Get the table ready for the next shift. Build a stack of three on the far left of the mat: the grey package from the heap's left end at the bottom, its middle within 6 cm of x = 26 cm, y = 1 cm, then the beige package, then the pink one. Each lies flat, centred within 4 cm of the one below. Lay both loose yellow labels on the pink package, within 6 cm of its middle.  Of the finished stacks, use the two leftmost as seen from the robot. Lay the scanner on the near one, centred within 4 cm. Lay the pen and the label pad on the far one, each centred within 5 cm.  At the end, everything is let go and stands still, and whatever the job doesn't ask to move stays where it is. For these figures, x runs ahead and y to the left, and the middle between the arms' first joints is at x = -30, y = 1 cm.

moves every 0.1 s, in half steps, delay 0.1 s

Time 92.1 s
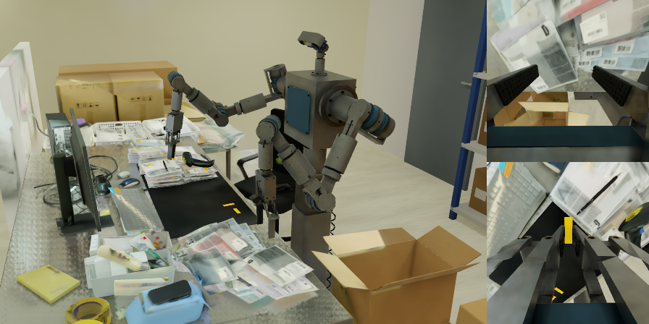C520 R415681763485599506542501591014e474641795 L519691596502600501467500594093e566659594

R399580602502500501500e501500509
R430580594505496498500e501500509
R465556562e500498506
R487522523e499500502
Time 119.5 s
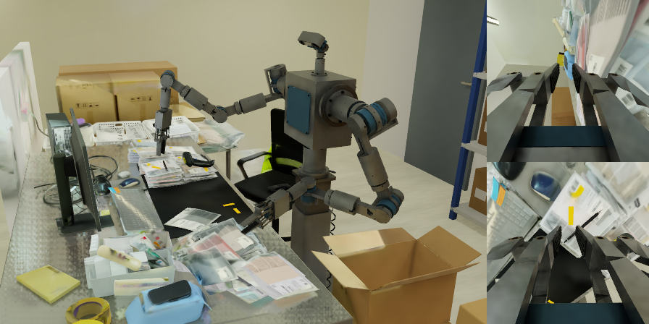C520 R400682781485599507541500591026e473637794 L498691603432522431510597521024e624685627

L422528504527492478500e389508571
L423522525530500481500e398498565
L428512540529504485500e412492555
L443504541521506489500e429488543
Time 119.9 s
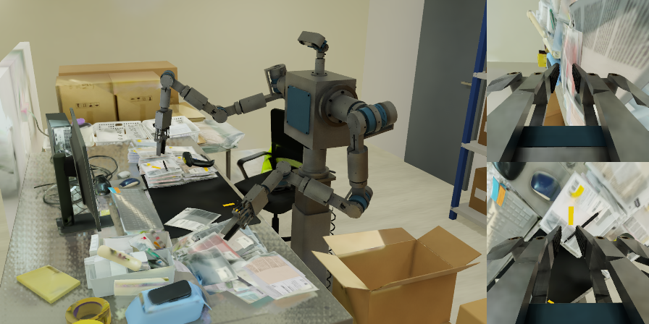C520 R400682781485599507541500591026e473637794 L482697605440547435525588540024e604687641

L465500528512504496500e461492524
L486498510e488496509
hold
hold
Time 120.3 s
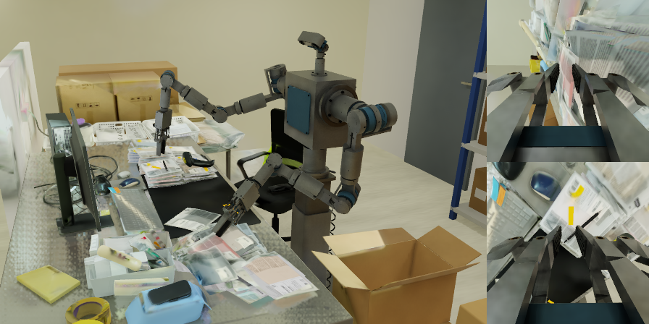C520 R400682781485599507541500591026e473637794 L476698610441553440529584546024e595685646

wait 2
L499502502
L499504502
L502506501e491502461
L502506501e488500451
L499504497
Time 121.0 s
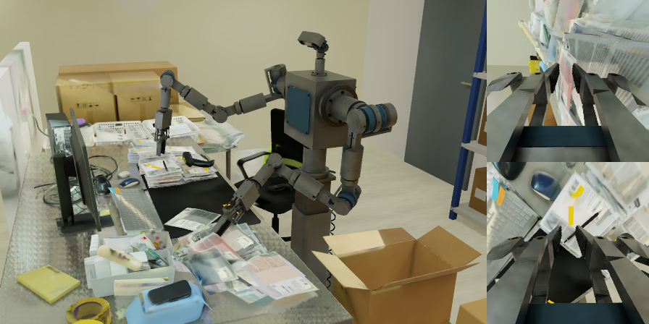C520 R400682781485599507541500591026e473637794 L475698610440554440529584547024e594685643

L500504500
L500500500
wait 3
L502504501
L501506503
L510502508
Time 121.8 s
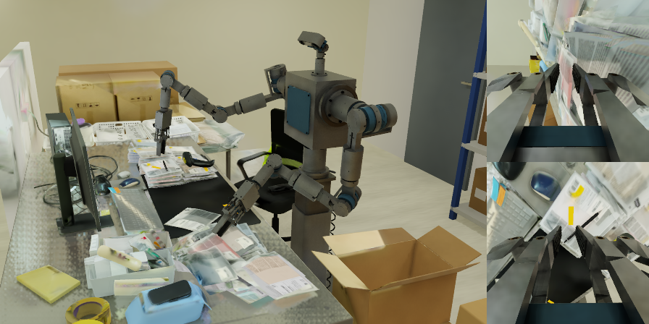C520 R400682781485599507541500591026e473637794 L475699610441553440529584546024e594685640

L519498513e504502482
L522498514e505502481
L523496513
L517498511
